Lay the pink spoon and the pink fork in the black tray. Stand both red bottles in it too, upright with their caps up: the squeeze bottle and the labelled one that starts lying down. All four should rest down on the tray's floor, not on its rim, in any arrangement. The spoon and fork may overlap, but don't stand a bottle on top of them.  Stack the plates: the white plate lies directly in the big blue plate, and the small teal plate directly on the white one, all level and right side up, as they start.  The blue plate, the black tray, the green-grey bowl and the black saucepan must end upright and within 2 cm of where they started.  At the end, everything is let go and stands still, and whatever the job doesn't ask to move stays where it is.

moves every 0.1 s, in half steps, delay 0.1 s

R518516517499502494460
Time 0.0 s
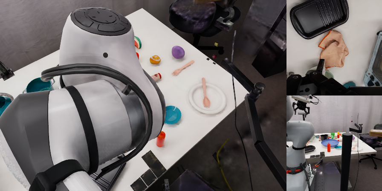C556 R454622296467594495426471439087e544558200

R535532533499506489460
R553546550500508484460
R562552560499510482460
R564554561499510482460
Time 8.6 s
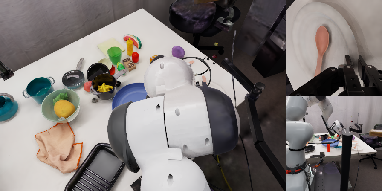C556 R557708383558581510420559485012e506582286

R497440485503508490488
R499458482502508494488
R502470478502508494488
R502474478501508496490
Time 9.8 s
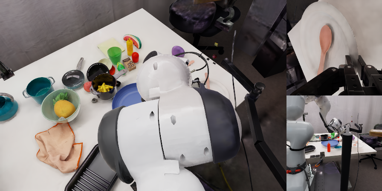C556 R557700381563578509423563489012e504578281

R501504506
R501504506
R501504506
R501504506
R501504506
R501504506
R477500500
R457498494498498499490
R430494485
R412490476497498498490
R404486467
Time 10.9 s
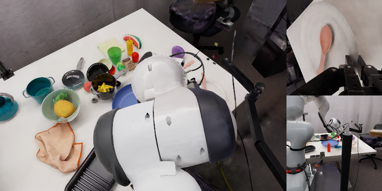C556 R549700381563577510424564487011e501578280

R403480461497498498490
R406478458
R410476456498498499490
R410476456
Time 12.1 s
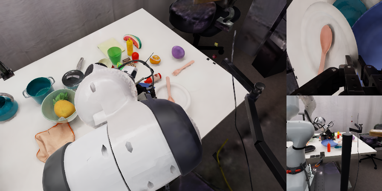C556 R504696369567573515429569484011e487574269

R408486478501498498490
R406490484500498500490
R406496486502498501490
R404506492499498504490
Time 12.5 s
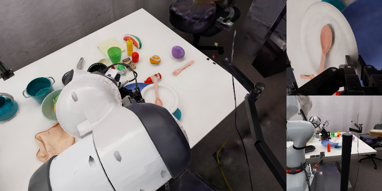C556 R491694367567572518430569483011e484574267

R404516495496496505490
R409532502494496511490
R418540506492494514490
R440538508490496513490
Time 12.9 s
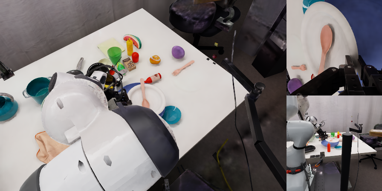C556 R477697366563575520428566481011e481576267

R458544510488494518490
R471550510487494526490
R481552511486494527490
R488538508488494521490
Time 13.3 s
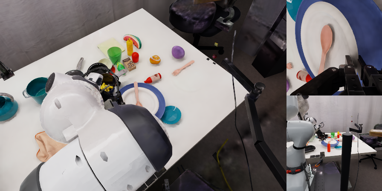C556 R473703367556581519423559477011e480578269

R490534503489496520490
R486532499491496518490
R485532496492496519490
R487530494492496517490
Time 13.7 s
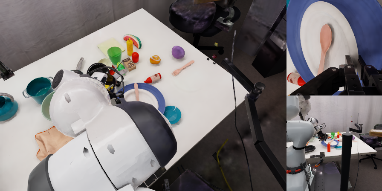C556 R473705368553583517421556475011e482579271

R488536493492496519490
R486540492491498521490
R487542490491498521490
R490540490491498518490
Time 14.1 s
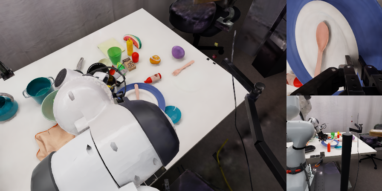C556 R473707369549586517418552475013e483579272

R490536490492496517490
R492532488492496514490
R492530488493498512490
R493530489493498512490
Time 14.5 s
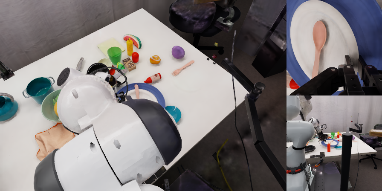C556 R473708369547587516417550474013e484579273

R493528489493498512490
R493526489495498509490
R493518492496498505490
R495512493
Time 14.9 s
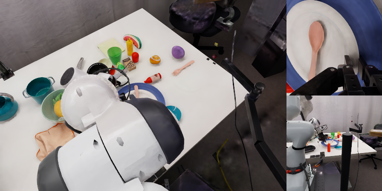C556 R472710368544589515416546472015e484579273

R495506496
R495504496
R494502498
R494500498
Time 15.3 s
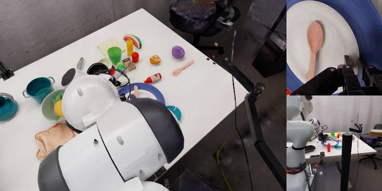C556 R472711368543589514416546472015e484579273

R496500499
hold
hold
hold
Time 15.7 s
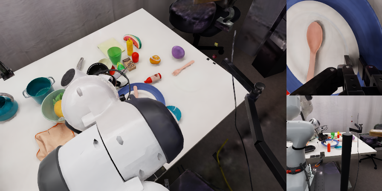C556 R472711367543589514415545472015e484579273

hold
R503496502500500500514
R505494504500500500508
R505492504500500500508
R503492502
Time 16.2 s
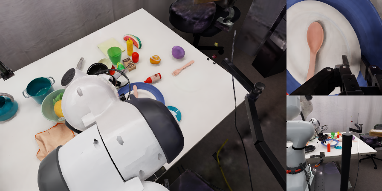C556 R472711367543589514415545471023e484579273

R497482500
R491470498
R483450496502498501500
R477432494503496502500
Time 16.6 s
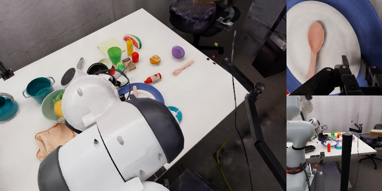C556 R470711367542590514415544471023e485578273

R488428496507486511500
R507428498511478519500
R541432500509480527500
R573434502503486531500
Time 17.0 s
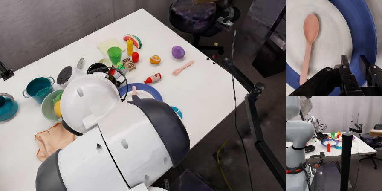C556 R467706368530593519414535464023e490574271

R582438522495500532513
R573442543489512532513
R563448553486518530510
R550456553486518524500
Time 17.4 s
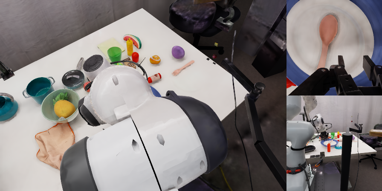C556 R477701373513598513407517468036e498571272

R543462545486518517500
R528470532488512508500
R522476530489510507500
R517480527489508504500
